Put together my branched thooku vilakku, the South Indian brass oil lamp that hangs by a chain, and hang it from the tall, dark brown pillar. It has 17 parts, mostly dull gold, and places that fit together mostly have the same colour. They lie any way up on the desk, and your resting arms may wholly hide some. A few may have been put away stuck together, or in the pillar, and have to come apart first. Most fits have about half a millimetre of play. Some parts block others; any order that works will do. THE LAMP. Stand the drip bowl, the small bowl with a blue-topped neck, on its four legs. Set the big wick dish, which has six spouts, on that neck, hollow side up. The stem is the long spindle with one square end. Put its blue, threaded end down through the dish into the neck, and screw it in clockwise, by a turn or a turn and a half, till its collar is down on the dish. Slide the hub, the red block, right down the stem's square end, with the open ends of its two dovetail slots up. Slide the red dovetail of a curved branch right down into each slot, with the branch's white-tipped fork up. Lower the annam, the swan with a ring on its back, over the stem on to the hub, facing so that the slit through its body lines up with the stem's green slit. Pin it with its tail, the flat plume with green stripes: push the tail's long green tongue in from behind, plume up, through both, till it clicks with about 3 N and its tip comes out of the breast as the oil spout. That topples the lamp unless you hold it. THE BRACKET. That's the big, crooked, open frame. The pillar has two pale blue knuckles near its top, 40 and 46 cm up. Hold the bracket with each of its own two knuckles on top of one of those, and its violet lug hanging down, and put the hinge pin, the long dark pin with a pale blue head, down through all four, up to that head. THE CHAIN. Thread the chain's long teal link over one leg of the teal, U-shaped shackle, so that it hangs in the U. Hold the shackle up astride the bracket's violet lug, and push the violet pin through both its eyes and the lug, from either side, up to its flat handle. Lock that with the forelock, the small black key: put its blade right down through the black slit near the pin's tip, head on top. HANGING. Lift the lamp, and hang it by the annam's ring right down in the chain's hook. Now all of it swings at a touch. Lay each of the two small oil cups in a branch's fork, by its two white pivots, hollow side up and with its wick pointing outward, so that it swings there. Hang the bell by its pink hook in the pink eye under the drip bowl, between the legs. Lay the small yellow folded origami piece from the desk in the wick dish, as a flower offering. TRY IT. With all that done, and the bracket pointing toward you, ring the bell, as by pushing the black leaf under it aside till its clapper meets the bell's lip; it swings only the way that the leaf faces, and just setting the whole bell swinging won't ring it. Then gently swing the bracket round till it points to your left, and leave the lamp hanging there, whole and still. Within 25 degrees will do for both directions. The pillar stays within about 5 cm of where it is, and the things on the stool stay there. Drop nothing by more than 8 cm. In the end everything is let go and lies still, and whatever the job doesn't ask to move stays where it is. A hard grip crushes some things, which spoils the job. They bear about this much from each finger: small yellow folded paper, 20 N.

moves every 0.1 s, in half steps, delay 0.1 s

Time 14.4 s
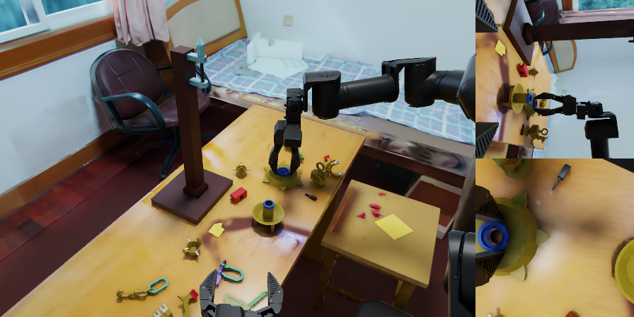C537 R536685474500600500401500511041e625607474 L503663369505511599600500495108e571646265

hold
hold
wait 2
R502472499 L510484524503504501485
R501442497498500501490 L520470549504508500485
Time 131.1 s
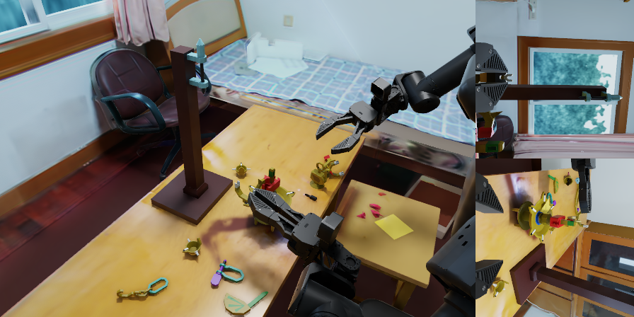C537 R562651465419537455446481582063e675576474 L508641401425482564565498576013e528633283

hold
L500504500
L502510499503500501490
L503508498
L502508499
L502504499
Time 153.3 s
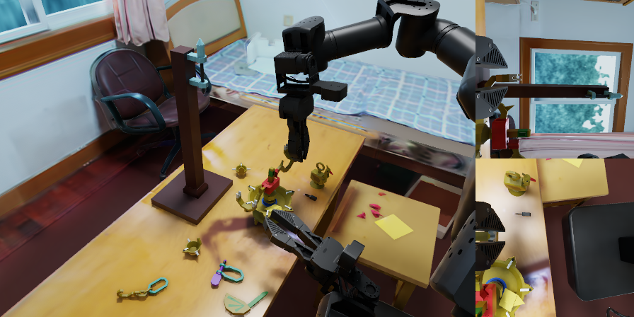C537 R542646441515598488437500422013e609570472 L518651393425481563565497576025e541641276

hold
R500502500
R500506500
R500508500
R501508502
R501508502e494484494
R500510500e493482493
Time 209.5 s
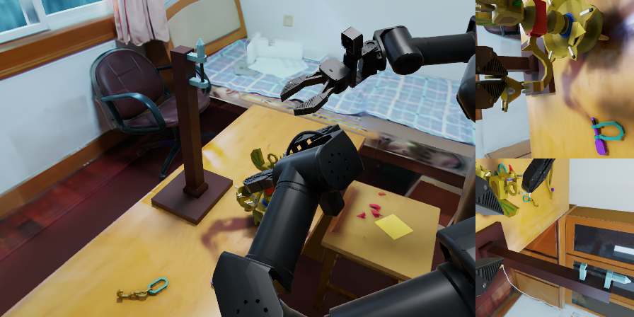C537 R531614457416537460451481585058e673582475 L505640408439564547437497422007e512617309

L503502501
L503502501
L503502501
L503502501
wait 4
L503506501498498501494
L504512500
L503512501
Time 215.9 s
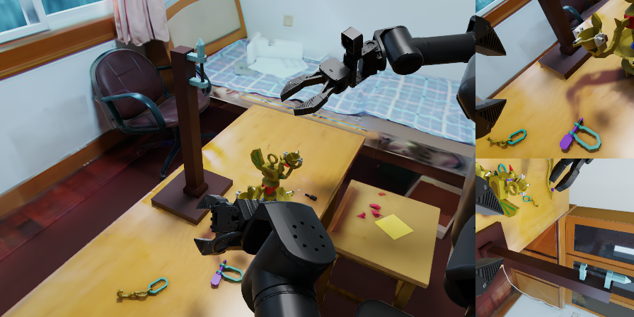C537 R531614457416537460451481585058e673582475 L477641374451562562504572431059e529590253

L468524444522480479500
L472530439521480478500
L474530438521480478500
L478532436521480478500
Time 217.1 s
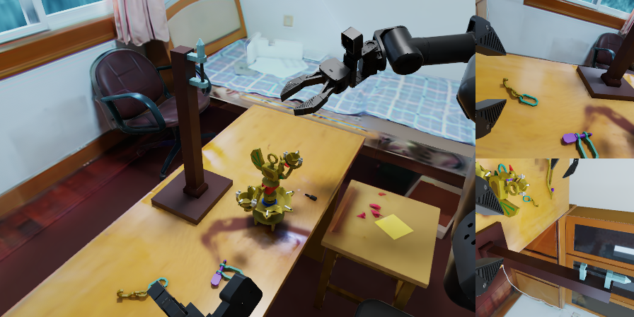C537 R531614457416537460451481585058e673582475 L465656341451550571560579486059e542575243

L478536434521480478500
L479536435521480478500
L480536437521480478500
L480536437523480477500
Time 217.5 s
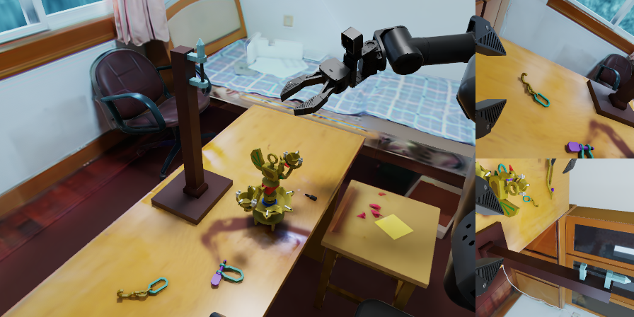C537 R531614457416537460451481585058e673582475 L460662327448545572574566512059e541579243

L480536437523482477500
L482538436521482478500
L482536436521480478500
L486536438521482478500
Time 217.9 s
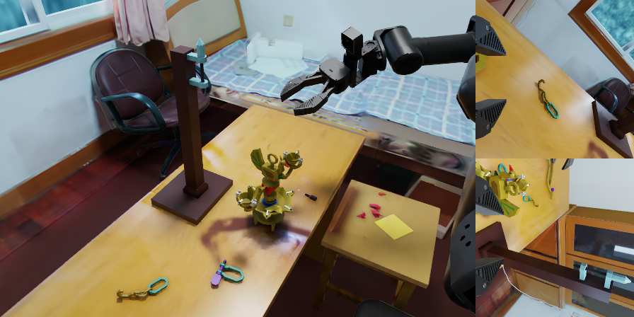C537 R531614457416537460451481585058e673582475 L456667317445541573580551532059e539584244

L486538438521482478500
L484538439521482478500
L486538438521482478500
L486536438521482478500
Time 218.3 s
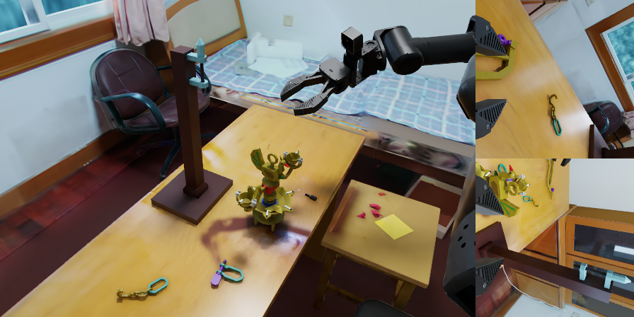C537 R531614457416537460451481585058e673582475 L451673303440537572580528553059e536592246

L490534445518484480500
L492530456515488482500
L494524466512490486500
L497514480507494493500
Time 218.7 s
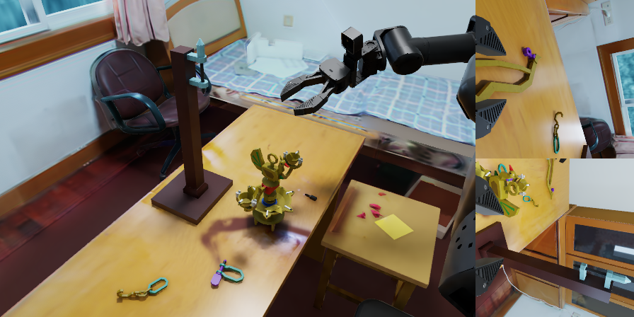C537 R531614457416537460451481585058e673582475 L448678294438536570577513562059e535597248

L501512486506496494500
L497510483507496493500
L497512483507496493500
L496512486506496494500
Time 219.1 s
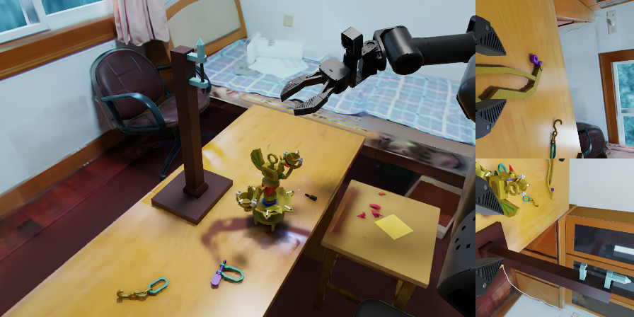C537 R531614457416537460451481585058e673582475 L447679291437535570575505565059e535600248

L499510487504496495500
L500510488504496495500
L500510488504496495500
L499510491504498495500
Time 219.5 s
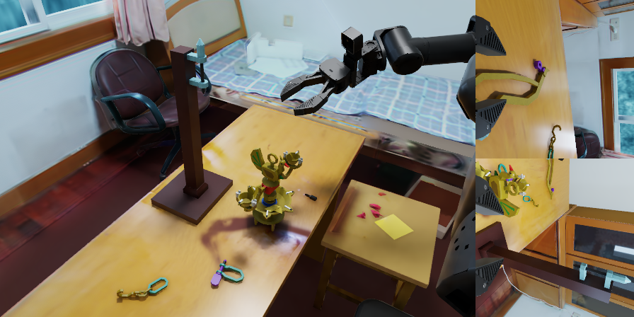C537 R531614457416537460451481585058e673582475 L447681289436534569574501568059e535601249

L500506496
L502504499
hold
hold
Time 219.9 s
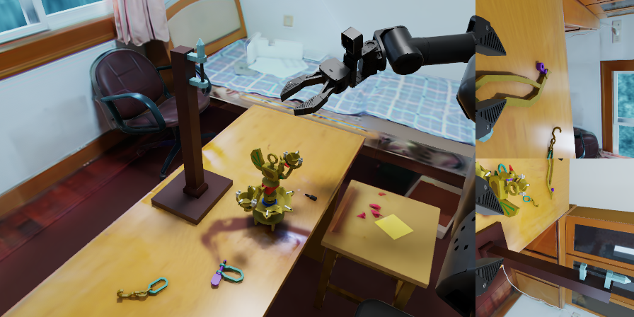C537 R531614457416537460451481585058e673582475 L447681288436534569573499568059e535602249

L492506510500500500482
L485510518500500500481
L479512527500500500471
L475510525500500500479
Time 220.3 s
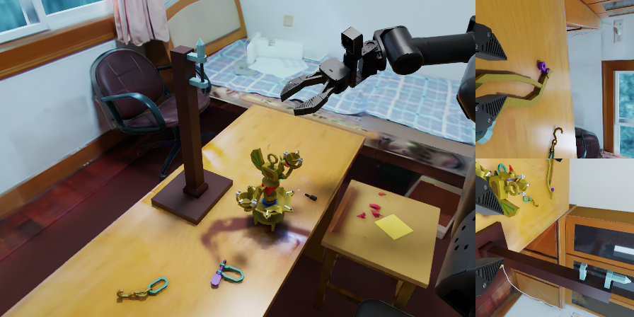C537 R531614457416537460451481585058e673582475 L444684291437535569573499568035e534604251

L483504518500500500487
L486502516501500502495
L486504516
L486506516
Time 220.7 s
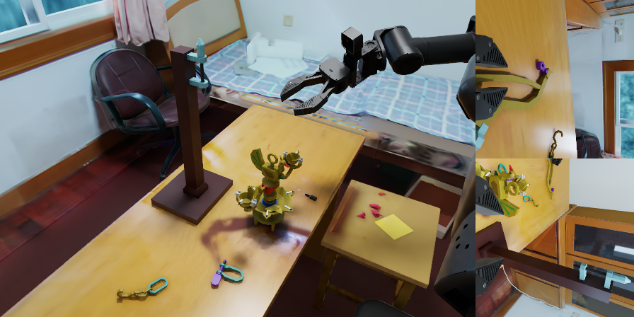C537 R531614457416537460451481585058e673582475 L441686294436535569573499568027e533606252

L486502511
L488502512
L489502513
L489504513
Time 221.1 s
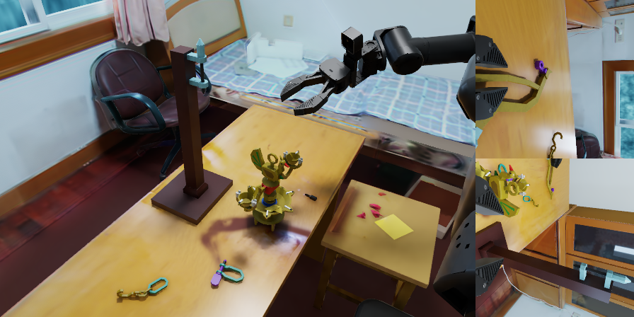C537 R531614457416537460451481585058e673582475 L439686296436535569573499568027e532608254

L490502511
L494500506500500500473
L497498502500500500473
L498498501500500500482
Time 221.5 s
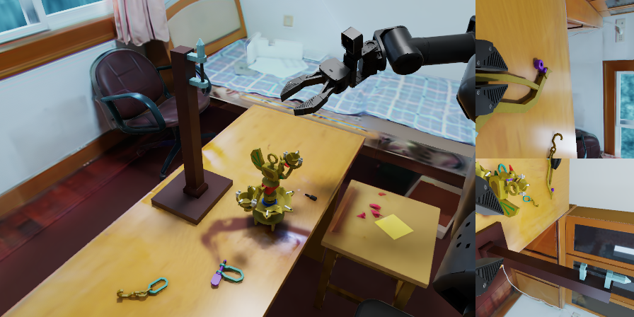C537 R531614457416537460451481585058e673582475 L438687297436535569573499568010e532609254

L498498501498500501491
L498498501498500501491
L498498501500500500491
hold
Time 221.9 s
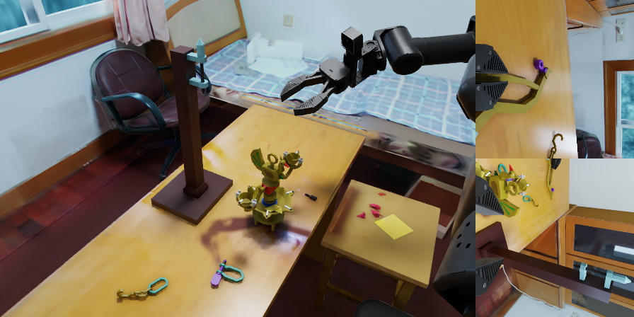C537 R531614457416537461451479585058e674582475 L439686297437536569573499568010e532605253

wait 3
R498494489513498506500 L500470500
R496490479525496510500 L501440502
R497490476522494510500 L497434499
R498488478521494511500 L509442518501502506491
R498488478523494511500 L519444535502504511491
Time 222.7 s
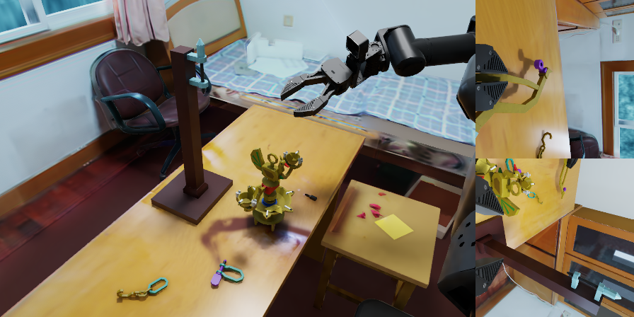C537 R530612454415537464451464579058e674582475 L439676298436535568573501568010e534598249

R499490475522492510500 L519444535502506511491
R498490478521494511500 L525452541501506513491
R496490479521494511500 L530458550500506516491
R497492476522494510500 L537464557500508516491
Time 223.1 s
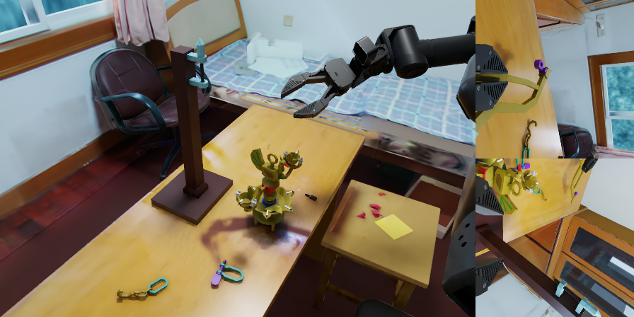C537 R530610450413537466451448569058e674582474 L444666307436529571576509565010e536593247

R497492483514496508500 L521476531502504511491
R498494482513496506500 L520476532502504511491
R497492480520494509500 L529472543499506514491
R499490475523494511500 L536464555500508516491
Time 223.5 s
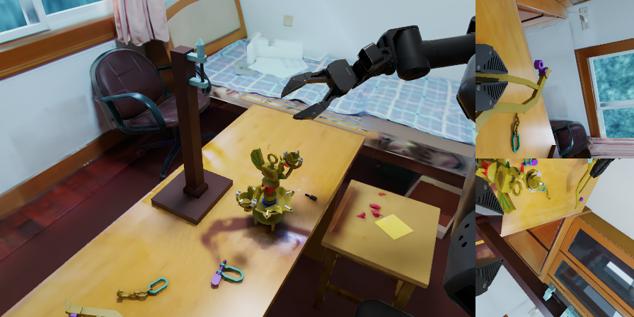C537 R530609446412535469453434558058e674581474 L451659316437522574577518561010e537591246

R498492482514496508500 L520476532500504512491
R498494482513496506500 L521474534500504512491
R497492480520494509500 L529468543500506516491
R498490473522492510500 L534460556502508518491
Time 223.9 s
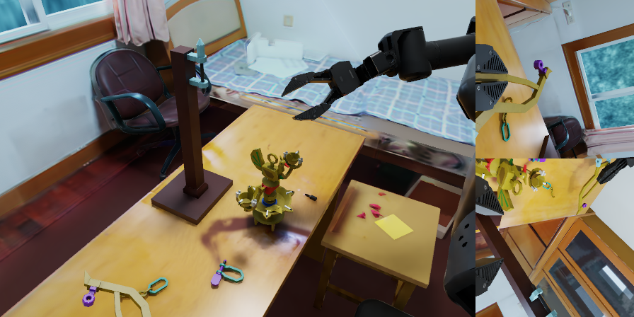C537 R529607443411534470455426549058e674581474 L455655323437516576577525558010e537589245

R498494482513496506500 L518474533502504511491
R497492483513496506500 L520474532502504511491
R496492479520494509500 L529468543500506516491
R496488474523494511500 L534460556500508516491
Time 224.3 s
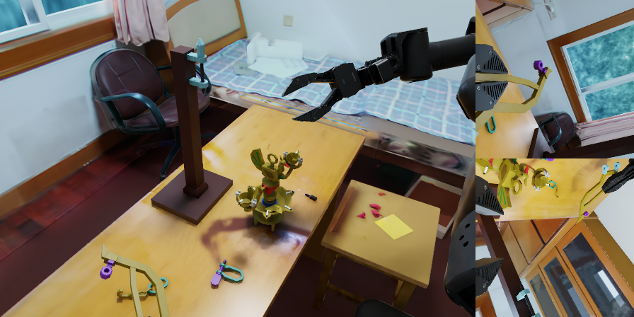C537 R529606440410533472459416536058e674582475 L462648333440509579577534554010e537588245

R498494482513496506500 L518474533501504509491
R498494482513496506500 L521472534500504512491
R496492479521494511500 L530470545499506517491
R497490472523492511500 L534460556502508518491
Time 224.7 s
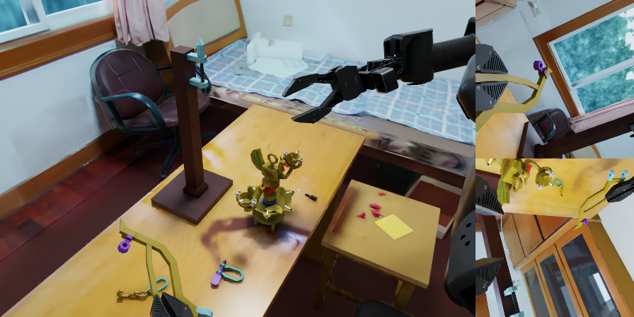C537 R528604437409531473462411525058e673582475 L467643340442505581575541551010e537587245

R498494482513496506500 L518474533502504511491
R498492482513496506500 L521472534502504511491
R496490479520494509500 L528468546500506516491
R496490474522494510500 L537458557502508518491
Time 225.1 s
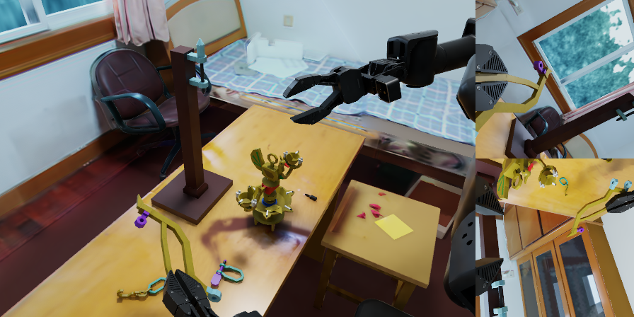C537 R528602433408529475468406510058e672582475 L473637350445498584572550548010e537587245

R498494482513496506500 L521474534502504511491
R500494481513494506500 L524474535502506511491
R496492479520494509500 L528470546499506514491
R498492473522494510500 L537458557502508518491
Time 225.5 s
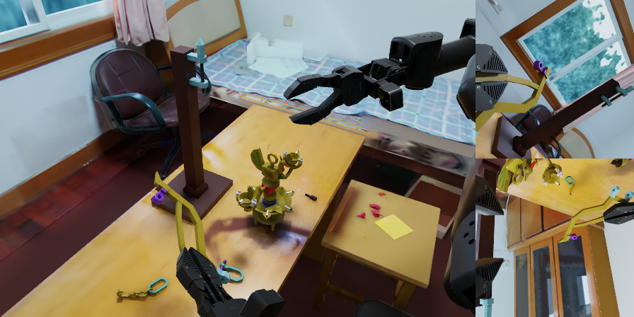C537 R527601431407527475473404498058e671582476 L477632357448495585569556545010e537587245

R499494479513496506500 L524470535502506511491
R501498490 L522472536500504512491
L528470546498506515491
L540458558502508518491
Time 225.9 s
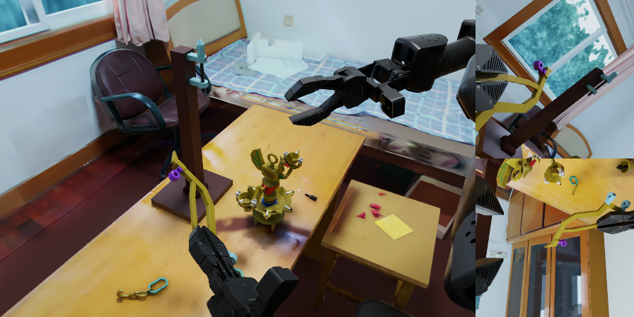C537 R527601429407526475475403493058e670583476 L484625367453490588564565542010e536587246

L524472535502504511491
L524472535502506511491
L528470546500506516491
L540460558502508518491
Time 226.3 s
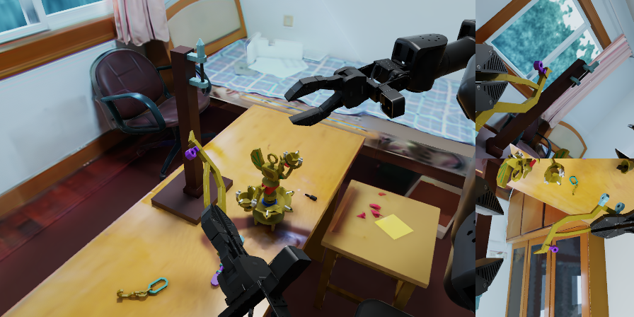C537 R527601428407526475475403493058e670583476 L489620376458485590559571539010e535588247

L526472535502506511491
L524472535502506511491
L530468545499506514491
L539458556502508518491
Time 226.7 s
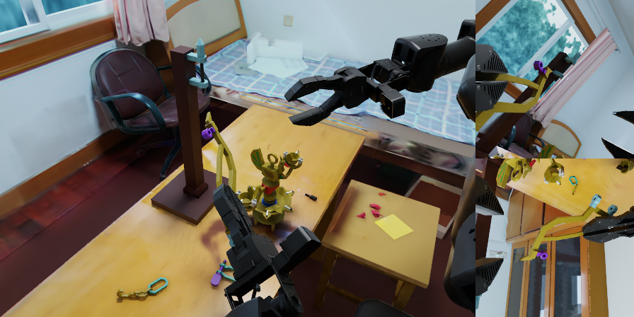C537 R527601428407526475475403492058e670583476 L494615383463482591554576537010e533590249

L526472535500506512491
L525474534500506512491
L530468545500506516491
L539458556502508518491
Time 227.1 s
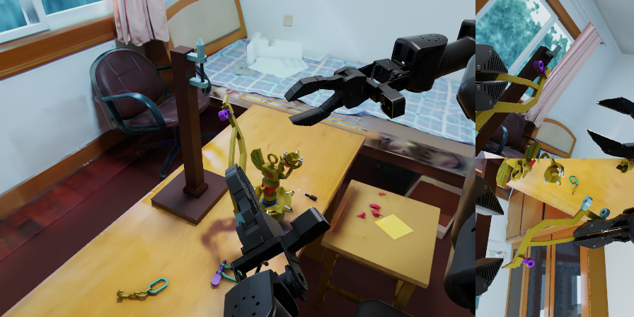C537 R527601428407526475475403492058e670583476 L500609393469479593546582534010e530593252

L525472534502506511491
L525472534502506511491
L530470545499506514491
L537460550500508516491e485536525
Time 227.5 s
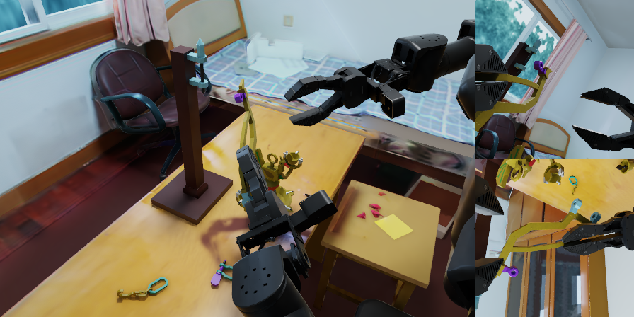C537 R527601428407526475475403492058e670583476 L506603401476477594540586531010e527597255

L525470534501506513491e492532517
L517478525502502508491
L517484527500502507491
L520482525501504509491
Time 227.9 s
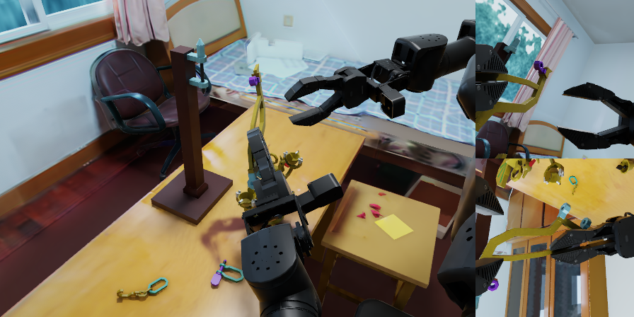C537 R527601428407526475475403492058e670583476 L510599406479476595535589530010e525601259

L514480519502504508491
L510486517500504504491
L508490514500502504491
L506490510
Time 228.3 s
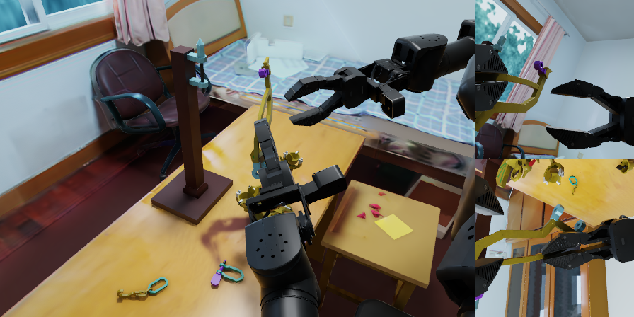C537 R527601428407526475475403492058e670583476 L512597410483474595532590530010e523604262

L507492512500502504491
L510490513
L507490512500500504491
L504492507
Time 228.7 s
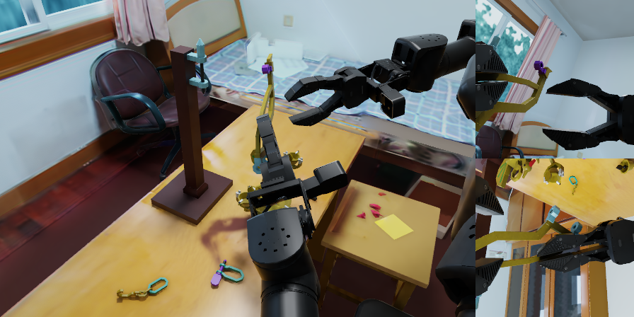C537 R527601428407526475475403492058e670583476 L514595412484474595529591529010e522605263

L504494502
hold
hold
hold
R481504495501500502474
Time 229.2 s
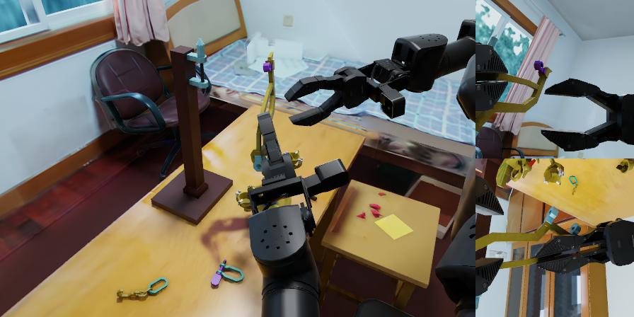C537 R527601428407526475476403492055e668583477 L514595412484474595529591530010e522605264

R465508493501500502474
R475510497500500500481
R480510498499500498491
R476510498
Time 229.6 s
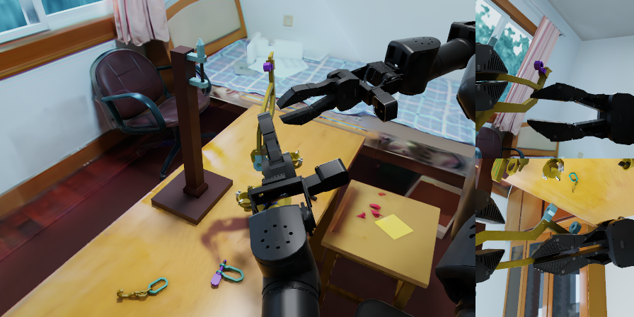C537 R522601427407525475476403492033e663584478 L514595412484474595529591530010e522605264

R476510498
R480508498
R487508501
R488508500
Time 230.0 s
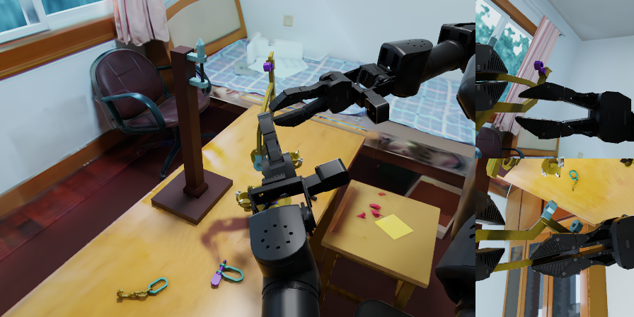C537 R518602425407525474476403492031e658585479 L514595412484474595529591530010e522605264

R487508501
R487508501
R485508502
R489506502
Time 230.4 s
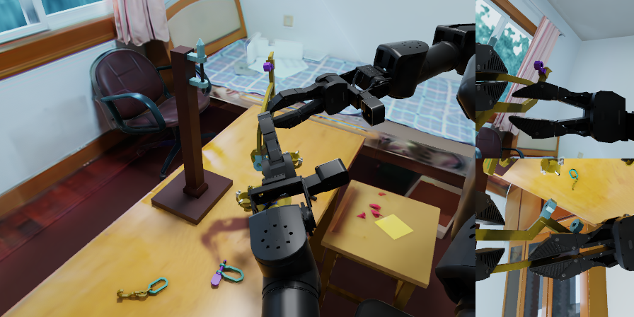C537 R515603425407525474476403492031e656586480 L514595412484474595529591530010e522605264

R497504502500502500469
R499504505500502500469
R501504502500500500479
R501502502500500500486
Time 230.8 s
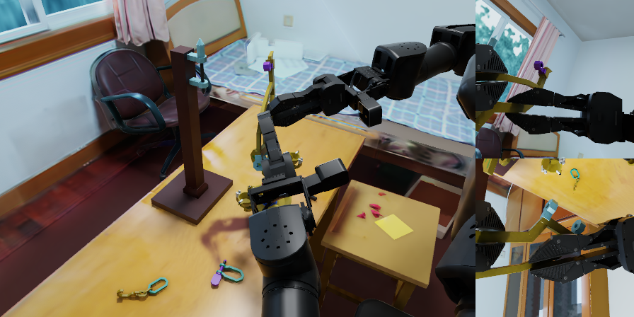C537 R515603425406525475476403492015e655586480 L514594412484474595528591530010e522605264

R501502502500500500486
R500502500500500500486
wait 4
L500502500500502500514
L500502500500502500512
L500502500500500500510
hold
